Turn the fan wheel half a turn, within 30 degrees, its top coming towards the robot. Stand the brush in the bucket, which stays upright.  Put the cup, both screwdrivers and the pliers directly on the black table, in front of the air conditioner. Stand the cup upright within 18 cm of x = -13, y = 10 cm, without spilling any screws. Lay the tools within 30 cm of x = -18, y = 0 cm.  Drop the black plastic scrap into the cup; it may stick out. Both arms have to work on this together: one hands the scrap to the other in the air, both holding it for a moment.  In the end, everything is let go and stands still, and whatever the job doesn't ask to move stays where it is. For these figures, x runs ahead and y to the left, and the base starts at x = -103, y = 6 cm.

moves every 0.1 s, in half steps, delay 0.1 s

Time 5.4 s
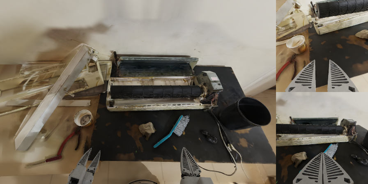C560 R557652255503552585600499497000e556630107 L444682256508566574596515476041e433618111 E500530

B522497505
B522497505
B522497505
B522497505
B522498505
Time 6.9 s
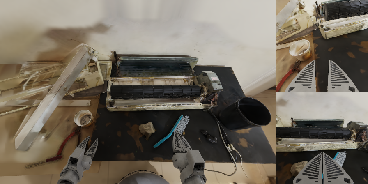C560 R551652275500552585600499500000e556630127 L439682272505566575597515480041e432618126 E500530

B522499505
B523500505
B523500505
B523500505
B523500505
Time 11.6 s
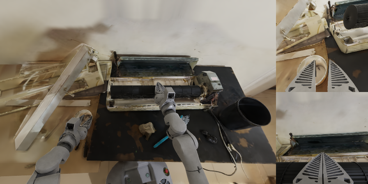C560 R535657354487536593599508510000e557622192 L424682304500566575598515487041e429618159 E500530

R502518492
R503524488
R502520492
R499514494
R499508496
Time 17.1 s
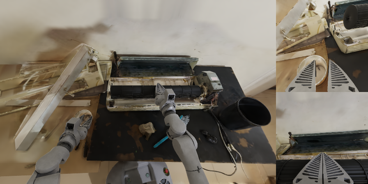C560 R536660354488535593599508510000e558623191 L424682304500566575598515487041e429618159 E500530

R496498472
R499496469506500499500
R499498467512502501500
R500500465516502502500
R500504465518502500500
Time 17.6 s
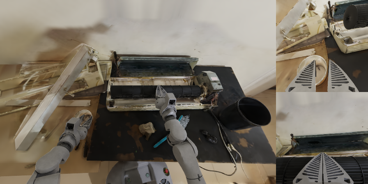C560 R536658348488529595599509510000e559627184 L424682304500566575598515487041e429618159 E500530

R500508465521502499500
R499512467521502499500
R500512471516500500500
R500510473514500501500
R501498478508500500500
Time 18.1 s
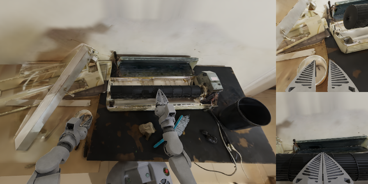C560 R536659341489513599599509510000e560631175 L424682304500566575598515487041e429618159 E500530

R500486482
R501470476505500497500
R501464467509502498500
R501478478
R500488492
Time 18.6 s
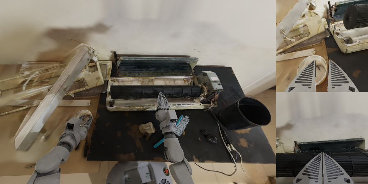C560 R537657334489509599599508510000e561634169 L424682304500566575598515487041e429618159 E500530

R498486500
R498484502
R498484502
R498486502
R498490502
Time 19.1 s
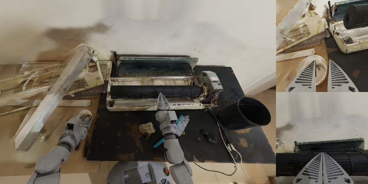C560 R537657334490508599599508510000e561634168 L424682304500566575598515487041e429618159 E500530

R498494502
R500496502
hold
hold
hold
hold
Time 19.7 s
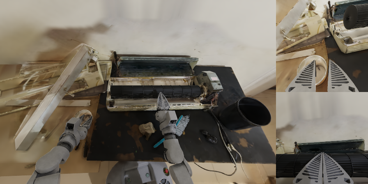C560 R537656334490508599599508510000e562634168 L424682304500566575598515487041e429618159 E500530

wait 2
R502486482492486488540
R506474464485472474540
R515470450481464465526
R521472445480460463505
R525466446480460463500
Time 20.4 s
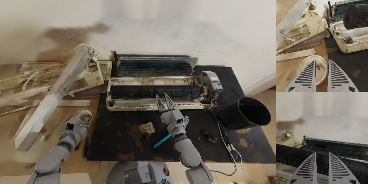C560 R537650327472521594595492531038e575637165 L424682304500566575598515487041e429618159 E500530

R523466446480460461500
R520464449482460461500
R520458455482462461500
R522460458482462461500
R518462459482460461500
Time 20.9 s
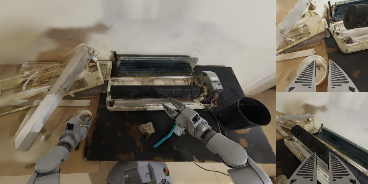C560 R542643312452550573571472565039e603629178 L424682304500566575598515487041e429618159 E500530

R518466459482460461500
R522466466484462462500
R524468468484462462500
R523464472484462462500
R523458481488462464500
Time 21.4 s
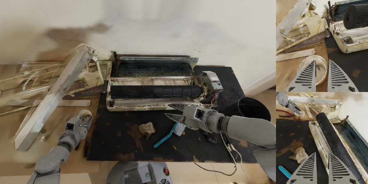C560 R544640298452578541529470591039e621605198 L424682304500566575598515487041e429618159 E500530

R520454486490462465500
R515470462491462467500
R510480439493460470500e519416527
R505520431492458472500e523418517
R503522449496460474500
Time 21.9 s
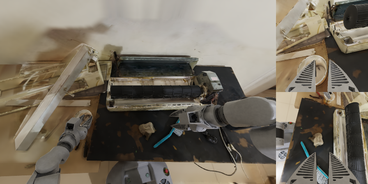C560 R549641284471595514485481597039e622585211 L424682304500566575598515487041e429618159 E500530

R494546456494456472500
R488568454491454469500
R483568467492458473500
R480570473493462478500
R479580477494478488500
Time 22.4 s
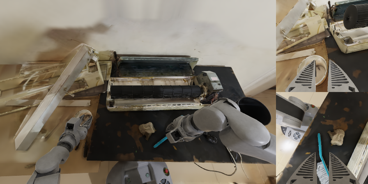C560 R549659272494600498448499585039e618575217 L424682304500566575598515487041e429618159 E500530

R476588478496492499500e482512506
R486584480495498503500e491510502
R484558488497500505500
R488526497
R497514487
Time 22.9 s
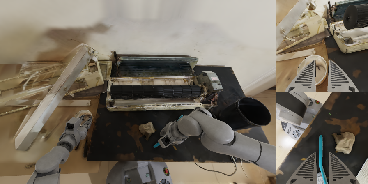C560 R545677270495600496442501581039e613578220 L424682304500566575598515487041e429618159 E500530

R496506489
R496504491
R496504491
R496504491
R497502493
R499502496
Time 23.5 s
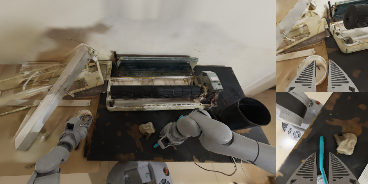C560 R545678269495600495442501582039e613579220 L424682304500566575598515487041e429618159 E500530

hold
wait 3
R513526507
R527554514
R528566512
R521562509e487514501
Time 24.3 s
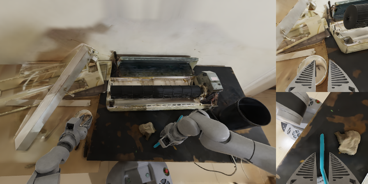C560 R548685270494600494442501582039e613581219 L424682304500566575598515487041e429618159 E500530

R511546505e487504505
R501522506
R496504509
hold
hold
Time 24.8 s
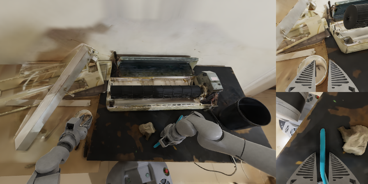C560 R550693271495600495442501582039e611583219 L424682304500566575598515487041e429618159 E500530

hold
R500502500498500500461
R500502500498500500461
R500500498500500500482
R500498498500500500485
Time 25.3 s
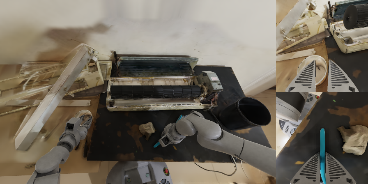C560 R549693272495600494442502582015e611583219 L424682304500566575598515487041e429618159 E500530

R502500500500500498485
R502500502500500498485
hold
hold
hold
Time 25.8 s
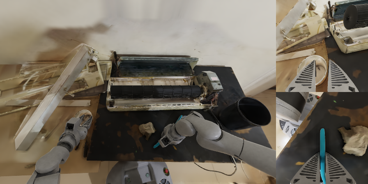C560 R549693271495600494442502581015e611582219 L424682304500566575598515487041e429618159 E500530

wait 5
R502468502497500505490
R500436502493500511490
R498400510490500518490
R498380516486500524490
R521382550505516515490
R539390574521532507490e554440477
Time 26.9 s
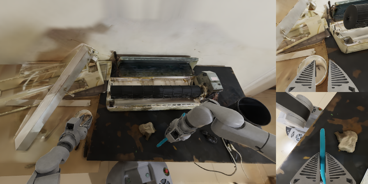C560 R552675273485598487443502582015e616576218 L424682304500566575598515487041e429618159 E500530

R551406592528540502490e553444473
R560416606531542499490
R566426607531542497490
R568430608533542497490
R568428608533542497490
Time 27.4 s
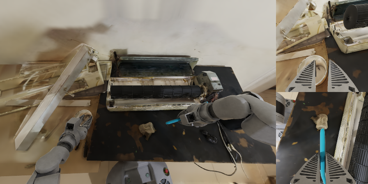C560 R566655295487598516474481595015e625567213 L424682304500566575598515487041e429618159 E500530

R568428608534542495490
R566428607534542495490
R564428607533542497490
R565430603533542497490
R569438596531542497490
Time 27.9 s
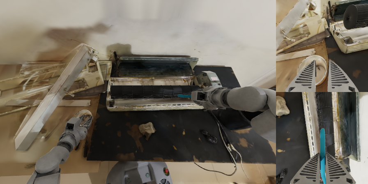C560 R584638322503588547508453588015e625565214 L424682304500566575598515487041e429618159 E500530

R580442582530544494490
R588440571532546495490
R593446552532544511490
R597456534531542527490
R618470512529542533490
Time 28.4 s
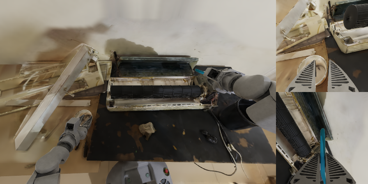C560 R604619343523571567541430559015e620569217 L424682304500566575598515487041e429618159 E500530

R625476500529542535490e538558459
R629482484528540537490
R625494473527538535490
R629490472527538535490
R629482476530538538490
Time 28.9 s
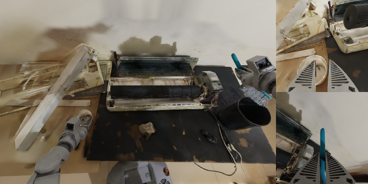C560 R633606344528557577578440516015e628579208 L424682304500566575598515487041e429618159 E500530

R634478477533540536490
R635478475531540536490
R627488474530538538490
R621492474533538536490
R584548464522528521490e498572454
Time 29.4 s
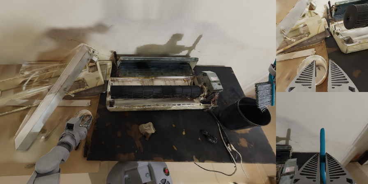C560 R664595340538543582592473472015e636586195 L424682304500566575598515487041e429618159 E500530

R547596457514518509490e492592445
R517642455507510506490
R515632454507510506490
R516610458509510504490
R512596464509510504490
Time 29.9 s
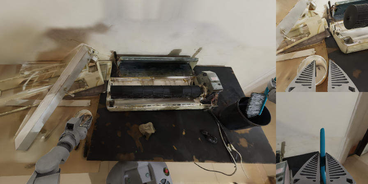C560 R674615332546535581588486456015e635603182 L424682304500566575598515487041e429618159 E500530

R513580472507508504490e473556465
R511570480507508504490e471548475
R508570481507506504490
R506572481507506504490
R508568483505506503490
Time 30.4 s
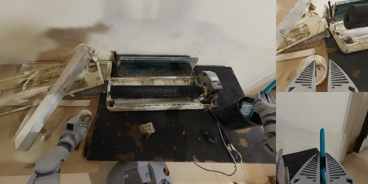C560 R677635326551530581586491449015e629615175 L424682304500566575598515487041e429618159 E500530

R507562485505506503490
R506534491
R503510497
R502496500
R502496500
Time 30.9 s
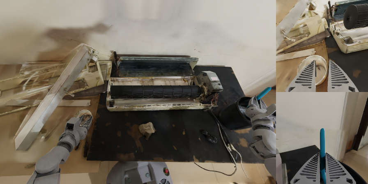C560 R678645324553529580584494447015e626619172 L424682304500566575598515487041e429618159 E500530

R502496500
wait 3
R500498500500500500540
R500498500500500500540
R500498500500500500540
R500498500500500500516
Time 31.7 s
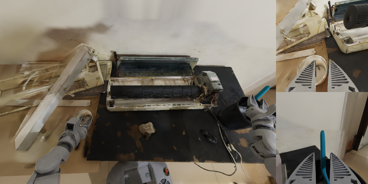C560 R678645324553529580584494446052e626619172 L424682304500566575598515487041e429618159 E500530

R500498500500500500507
hold
hold
hold
hold
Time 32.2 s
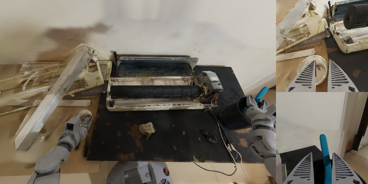C560 R678644324553529580584494446063e626619172 L424682304500566575598515487041e429618159 E500530

R500500498
R499500496
R489494477
R476490460
R465494447498498500500
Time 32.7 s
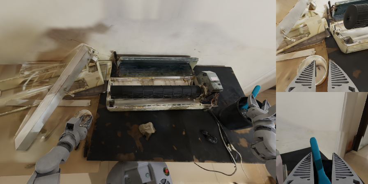C560 R676642322553528580584494446063e627619169 L424682304500566575598515487041e429618159 E500530

R462496442498496500500
R456496431498476498500
R454496424497456495500
R449508408496446491500e546450346
R448516398494444490500e528448352
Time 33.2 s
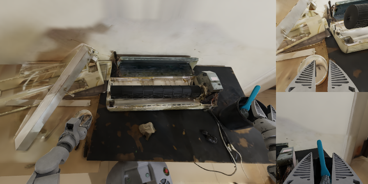C560 R665634308535524590594493466063e635614148 L424682304500566575598515487041e429618159 E500530

R452530395494444490500
R453538401494444490500
R459556411492448492500
R463566422488448491500
R469568438478450489500
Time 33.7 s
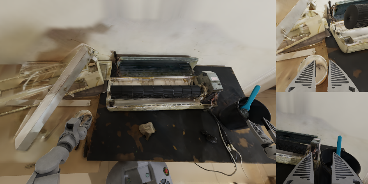C560 R651641285487527595597485518063e640603125 L424682304500566575598515487041e429618159 E500530

R473564455468452487500e535464545
R466574461464450486500
R467582464464450486500
R465586472466452486500
R468580480470456487500
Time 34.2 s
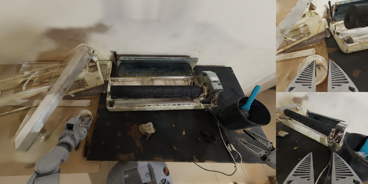C560 R643661271452555568577489563063e647596138 L424682304500566575598515487041e429618159 E500530

R474564490476462488500
R479548501482466490500
R483528511488472491500e475526593
R490506526495478493500e469532579
R490494524500490500500
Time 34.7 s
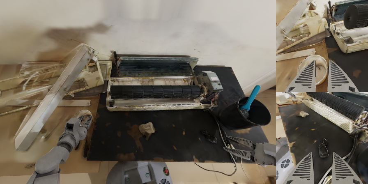C560 R637680263441573535553501585063e645597162 L424682304500566575598515487041e429618159 E500530

R496482526
R498494508
R498504498
R499504496
R501504496
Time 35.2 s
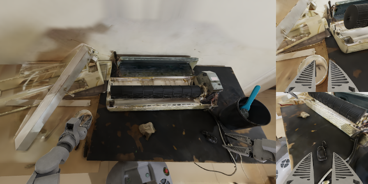C560 R636678267440572535551501586063e643600167 L424682304500566575598515487041e429618159 E500530

R501504496
hold
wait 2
R487522505
R475542511
R470546522
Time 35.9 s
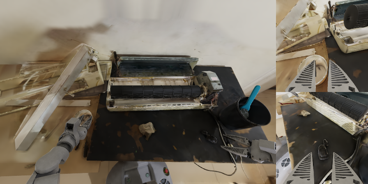C560 R634682266440573533550502587063e642601168 L424682304500566575598515487041e429618159 E500530

R469542526
R473532527e483520511
R479524522e488514509
R486508525
R490508518
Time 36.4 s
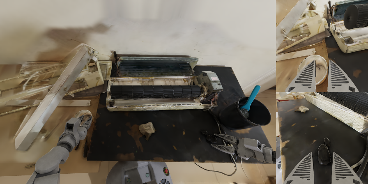C560 R628693269440573533550502587063e637607172 L424682304500566575598515487041e429618159 E500530

R496504509
R499498506e503500495
R501498504
R501494506
R501496506
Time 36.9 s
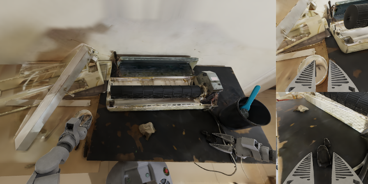C560 R627694270440573534550501587063e636608173 L424682304500566575598515487041e429618159 E500530

R501496504
R500496502e504500491
hold
hold
hold
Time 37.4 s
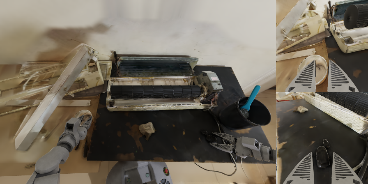C560 R627693271440572534550501586063e636608173 L424682304500566575598515487041e429618159 E500530

hold
R500500500500502500460
R500500500500502500460
R502500500500500500460
R501498504500500498471
R498498502500500498472
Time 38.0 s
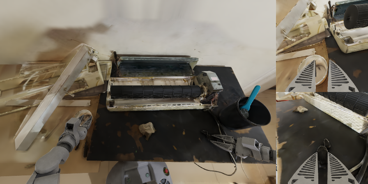C560 R627694271440572535551501586029e636608173 L424682304500566575598515487041e429618159 E500530

R501502496500500500472
hold
hold
hold
hold
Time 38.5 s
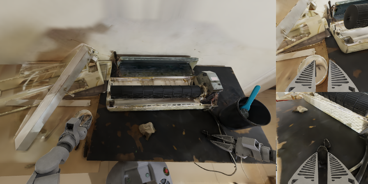C560 R627694271440572535551501586029e637607172 L424682304500566575598515487041e429618159 E500530

hold
hold
R500472500500500500507 L503520507
R498444502 L506540512
R478430499502500500500 L509548516
R454436494501500504500 L506546518
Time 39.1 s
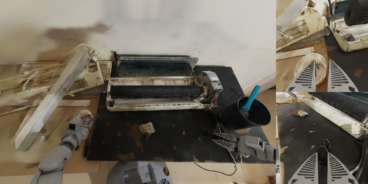C560 R626685273439571537551499586029e640603169 L424688305500567575598515487041e430618160 E500530

R417466485500498508500 L504540519
R391486491504498511500e503510462 L501534521
R376490494505498513500e490534465 L501516515
R375490498507500516500 L500502508
R500500500500500500500 L500500500 B500500500
